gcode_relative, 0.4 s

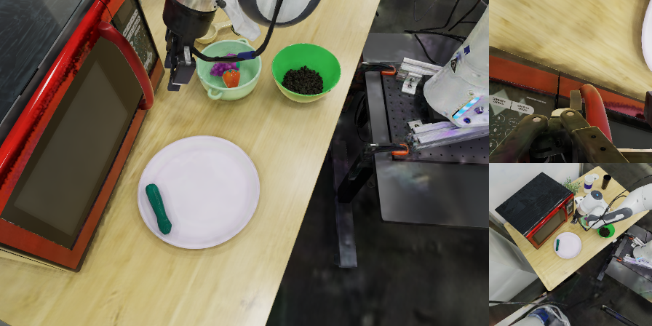R 635 128 157, 34 13 -93, -29 96 3, 53. Camera 464 547 637, 4 -45 -89, -100 -8 0

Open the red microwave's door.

G91 G1 X0.6 Y-0.2 Z-0.8 A0.1 B-0.2 C-0.2 S53.5
